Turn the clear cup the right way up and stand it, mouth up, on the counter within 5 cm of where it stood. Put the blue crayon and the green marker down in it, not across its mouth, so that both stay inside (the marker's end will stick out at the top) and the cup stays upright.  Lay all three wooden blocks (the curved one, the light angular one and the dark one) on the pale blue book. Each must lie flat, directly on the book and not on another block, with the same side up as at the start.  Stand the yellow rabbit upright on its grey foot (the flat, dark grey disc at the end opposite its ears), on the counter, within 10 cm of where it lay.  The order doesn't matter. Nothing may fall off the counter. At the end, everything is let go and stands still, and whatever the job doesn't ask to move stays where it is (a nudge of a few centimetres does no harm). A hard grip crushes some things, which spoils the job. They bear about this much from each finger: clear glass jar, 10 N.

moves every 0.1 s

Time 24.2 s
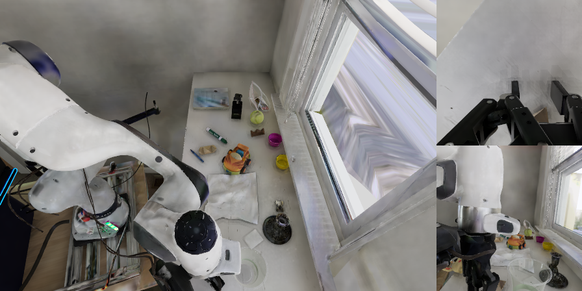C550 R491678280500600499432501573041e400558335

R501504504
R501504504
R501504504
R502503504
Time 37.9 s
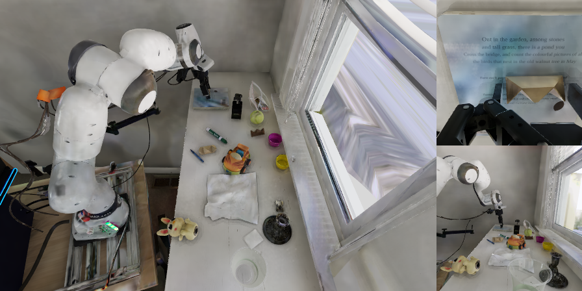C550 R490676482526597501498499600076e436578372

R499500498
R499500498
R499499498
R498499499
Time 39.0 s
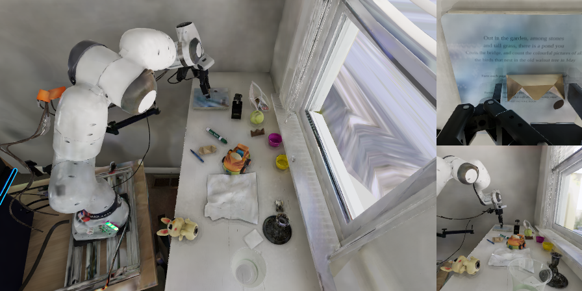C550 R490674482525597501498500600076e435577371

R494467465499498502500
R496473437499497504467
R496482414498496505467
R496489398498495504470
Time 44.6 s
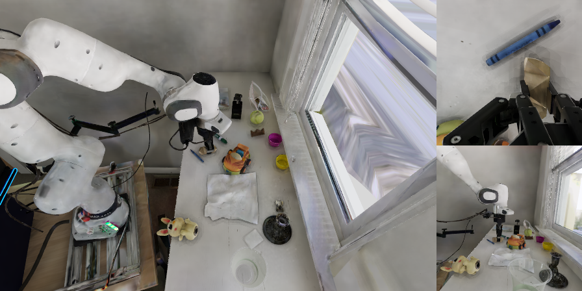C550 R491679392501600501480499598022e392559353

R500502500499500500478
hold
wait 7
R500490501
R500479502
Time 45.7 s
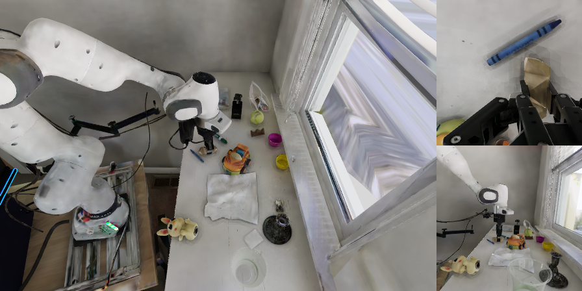C550 R491679392501600500480500598022e392559353

R501459508500497501490
R502441514500494501490
R504436530500486500490
R505439543500479499490
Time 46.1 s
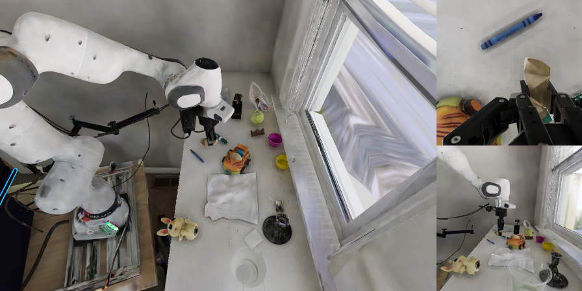C550 R493668397500600500474500597022e391559353

R506454563500469500490
R508467577500463501490
R511480588501458502490
R515488593501456503490
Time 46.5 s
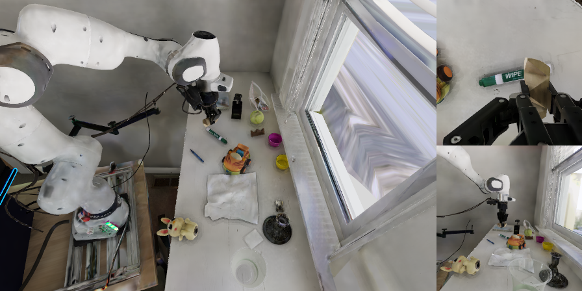C550 R494660415503600498447503585022e395559353

R517493594501456504490
R519494595501456505490
R520494596501456505490
R520493597501456505490
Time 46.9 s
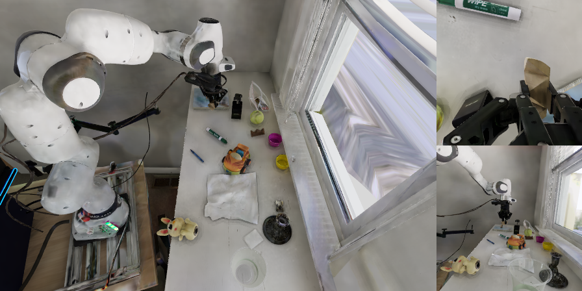C550 R497660446504600499414504550022e419565359

R520495594501457505490
R519496591501459505490
R517502576501466504490
R514507562501472504490
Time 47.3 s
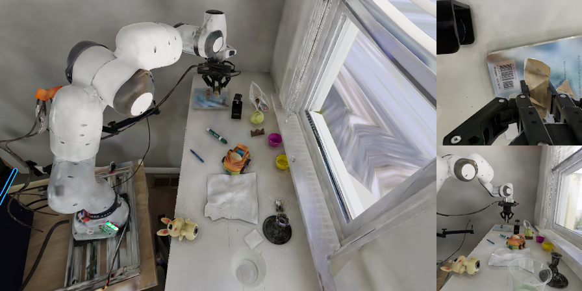C550 R501664471502600499401502515022e437578369

R511513541501480503490
R509517526501486503490
R507513513500491502490
R506507507500493500490
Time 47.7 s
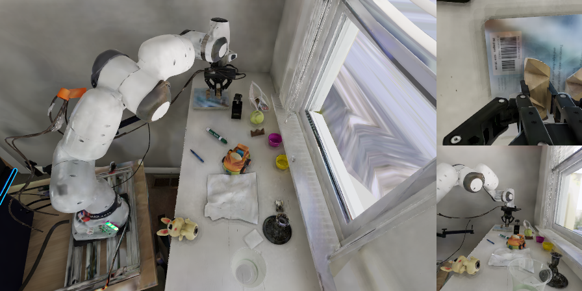C550 R502674478499600499400499503022e444587376

R505500505501495499490
R504495505501495499490
R503493504501496499490
R503494504501496499490
R503496504501496499490
R503497504501496499490
R503497504501496499490
R503498504501496499490
R503498504501496499490
R503498504501496499490
R503498504501496499490
R503498504501496499490
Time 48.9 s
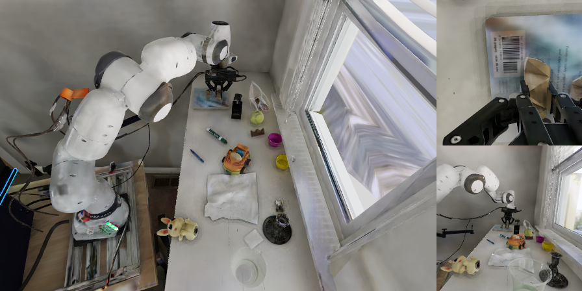C550 R502676479499600499400499502022e445589377

R503498504501496499514
R503498504501496499514
R503498504501496499514
R503496504501496499507
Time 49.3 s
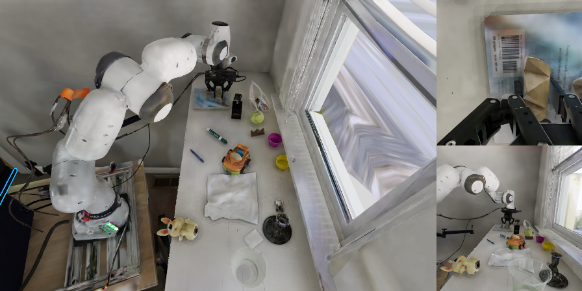C550 R502677479499600499400499502036e445589377

R504495503501496499500
R504495503501497499500
R503495503501497499500
R502495502
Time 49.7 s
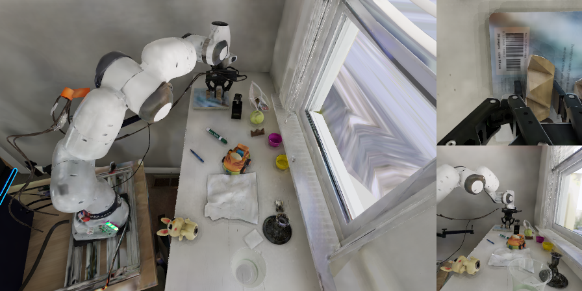C550 R503677479500600499400500499036e444589377

R500495501
R499495500
R498495500
R498495500
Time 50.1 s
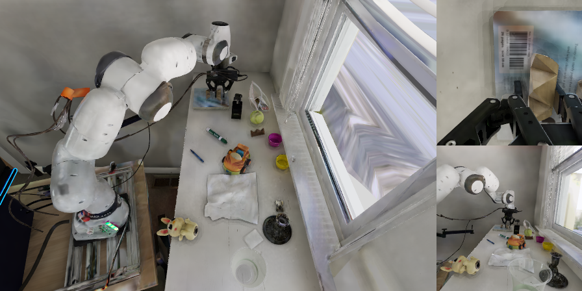C550 R504677480501600499400501498036e444589378

R497495500
R497496499
R497497499
R498497498
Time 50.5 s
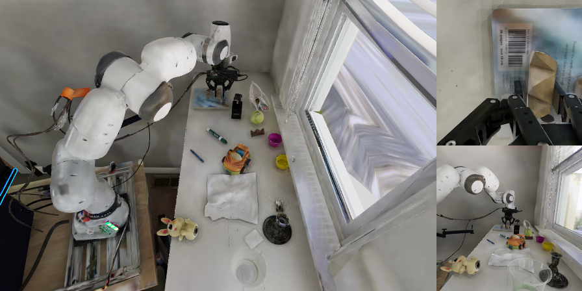C550 R503676480500600500400500499036e444589378

R498497498
R499498497
R499499497
R499500497
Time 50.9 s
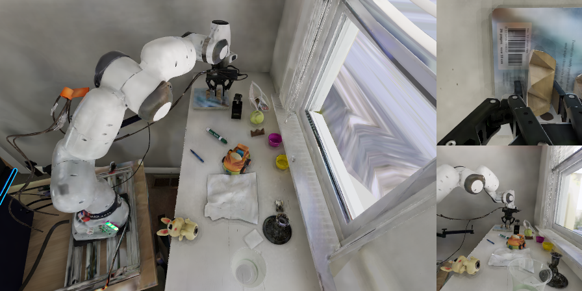C550 R503675480500600500400500499036e444589378

R498500497
R499501497
R499500498
R499500498
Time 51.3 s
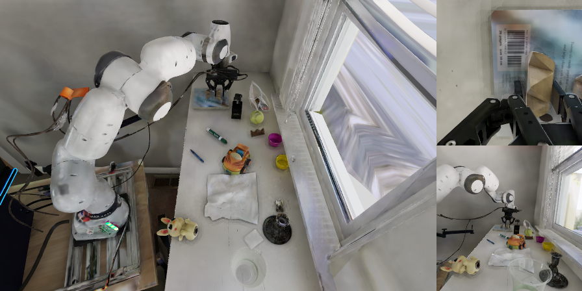C550 R503675480500600500400500499036e444589377

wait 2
R499489499
R499477498
R497456492500498499500
R496438487499497498500
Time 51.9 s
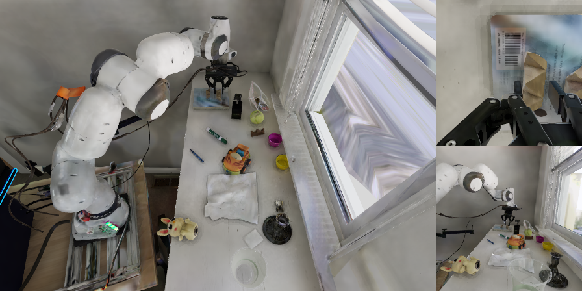C550 R502669478500600499400500498036e442586376

R490436471497493497490
R485441457495490496490
R476459437492486494493
R469475421489482493500
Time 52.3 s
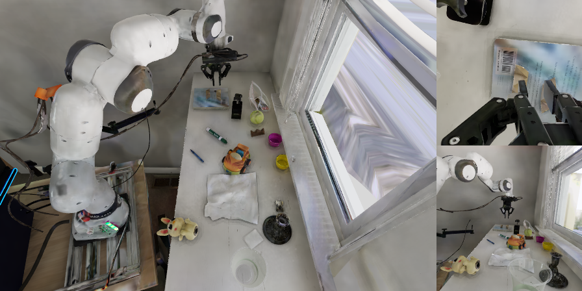C550 R499651467504600495401504487026e432575370

R463490409487480493500
R461498403486479492500
R461503402486479491500
R461505401486479490500
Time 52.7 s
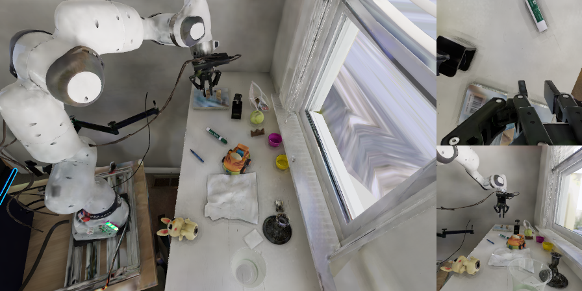C550 R489648441510598483406504466027e410563359

R461506401485478490500
R463506402485478490500
R465511405485479491500
R466518410486479491500
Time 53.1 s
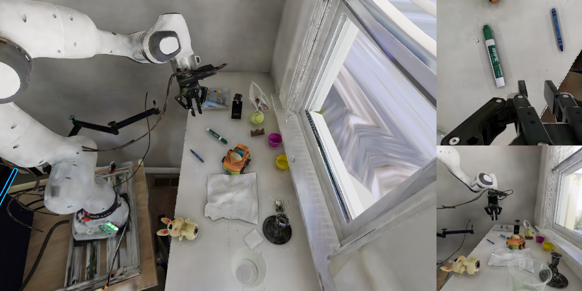C550 R480650416519594472414502449027e385559353

R471528428489482493500
R477535444491484494500
R486532466494488495500
R494527481496491495500
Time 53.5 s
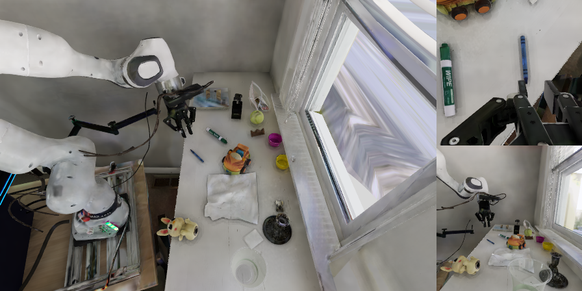C550 R471660394526590465422499437027e365562346

R502515494497493496500
R506507501498494496500
R508501505498495497500
R508499507498495497500
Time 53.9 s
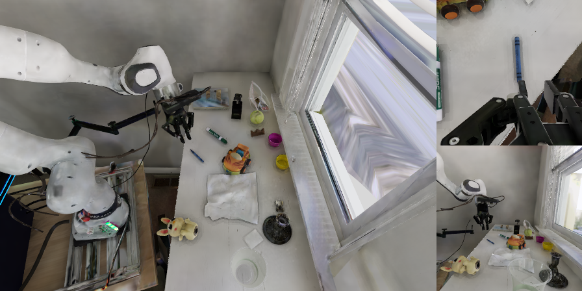C550 R470663392528590465423499436027e363563345

R508499507498495497500
R508499507499496497500
R506500507499497498500
R503501505
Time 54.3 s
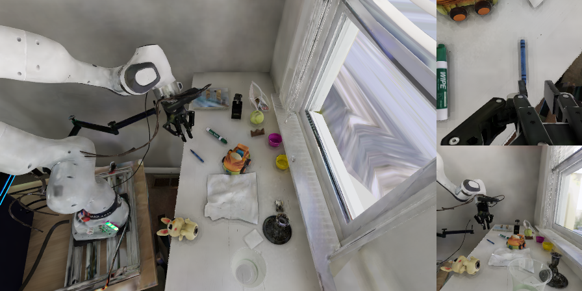C550 R472662393531589465425500434027e363563345

R502502504
R501503503
R501502503
R501501502
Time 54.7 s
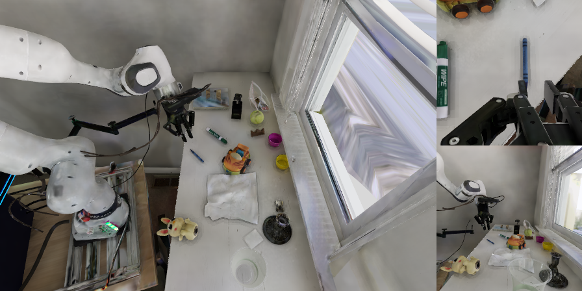C550 R472663393531588465426500433027e363563345

hold
R501498501
R501498501
R501498501
hold
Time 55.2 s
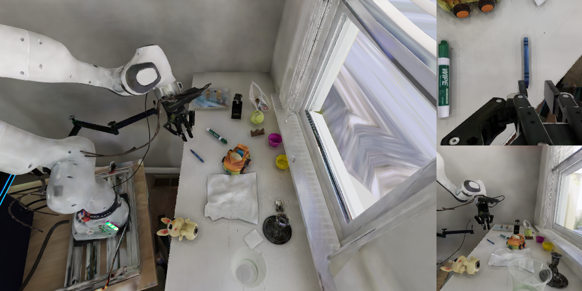C550 R472662394531589466426500433027e364563346

hold
hold
R500500498
R500500498
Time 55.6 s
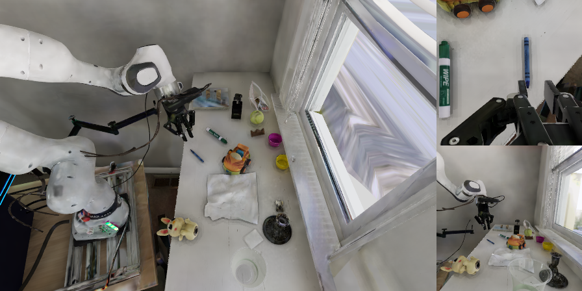C550 R472663394531589465425500433027e364562346

hold
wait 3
R502510496
R505521492
R508533490
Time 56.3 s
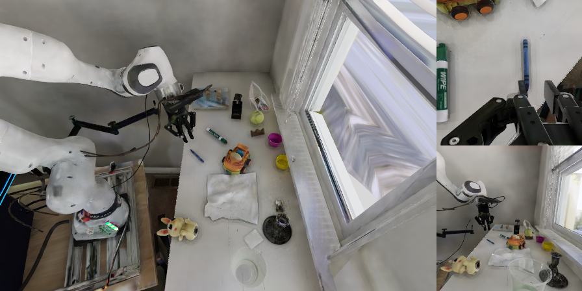C550 R473664393531588464425499434027e366562347

R509542489
R507540491
R505534494
R502525497
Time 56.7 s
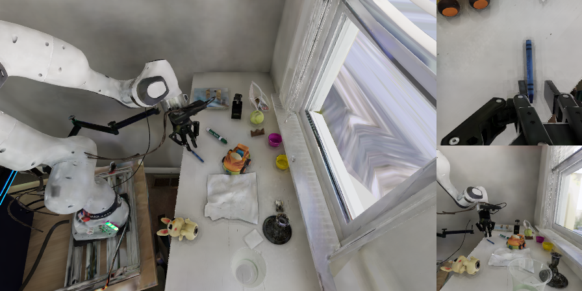C550 R475674390530588463425498434027e372561349

R501518499
R500513499
R500510499
R500509498
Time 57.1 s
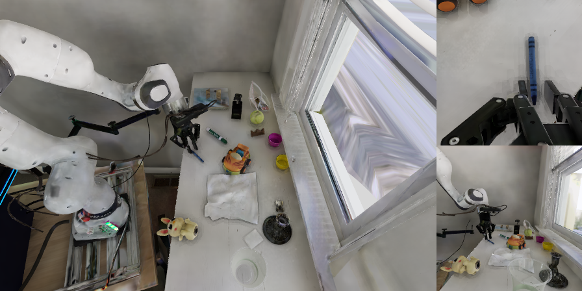C550 R476677390530588464425498434027e374560350

R500508498
R500507498
R499506499
R499506499
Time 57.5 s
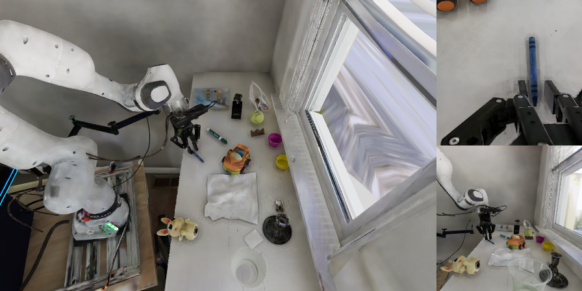C550 R476678390530588464425498434027e375560351

R499505499
R499504498501499499479
R499503498501499499479
R500500498500500499482
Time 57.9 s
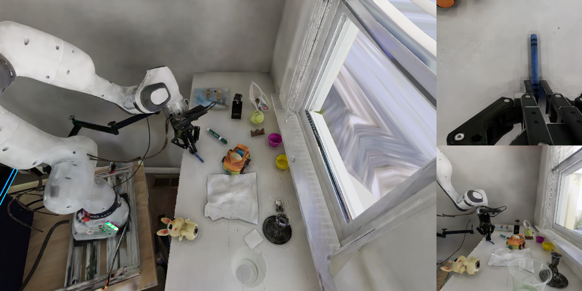C550 R476679390531589465425500433010e375560351

R499500498500500499492
hold
hold
hold
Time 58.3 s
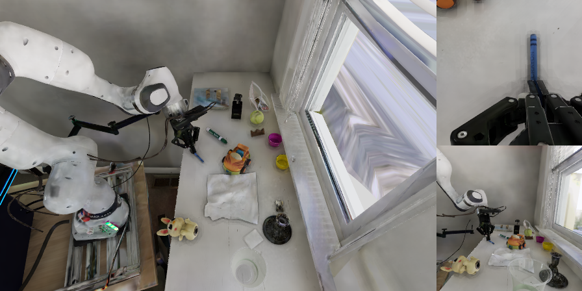C550 R476679390531588465425500433006e374560350

hold
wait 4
R500489500
R500478500
R503455493502503499494
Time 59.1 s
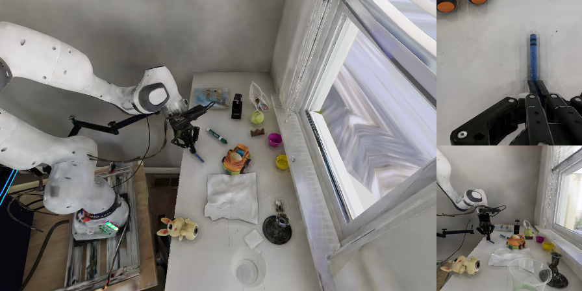C550 R476677389532588465425501434006e371561350

R505436486505505498514
R507419480508507497500
R507411475510508497500
R508412468513510496491
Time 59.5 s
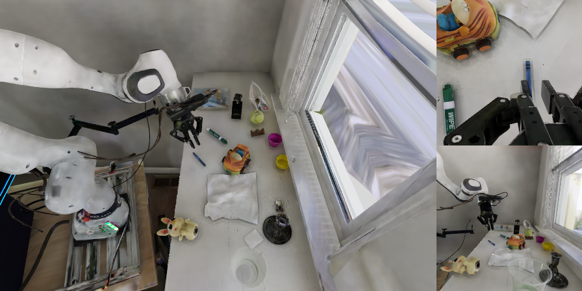C550 R481656381535588467419510442019e360564344

R509416463515512496486
R513429453520516495489
R517440444523519494500
R522457434526523493500
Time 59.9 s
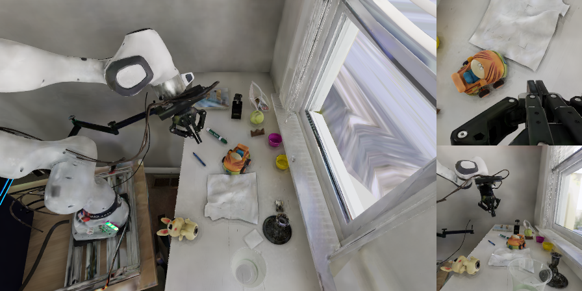C550 R487635366538589476412527462006e350569339

R526470428529525493500
R531482426531527492500
R533492425532528492495
R534498425533529493514
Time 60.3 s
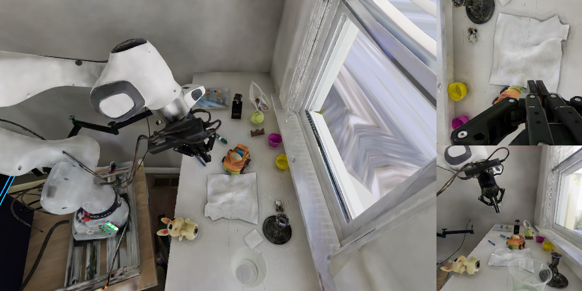C550 R495629341542590491409542499005e349570338

R536501425534530495500
R538503425534530497500
R542501423534530498492
R545499420534530499486
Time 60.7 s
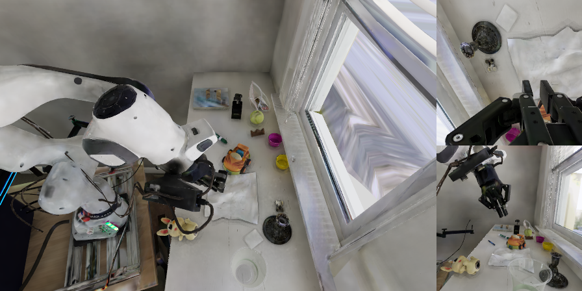C550 R504630318546588508418540541012e356566335

R547498418534530501489
R548499419534528502500
R549500421533527503500
R545503433529522505500
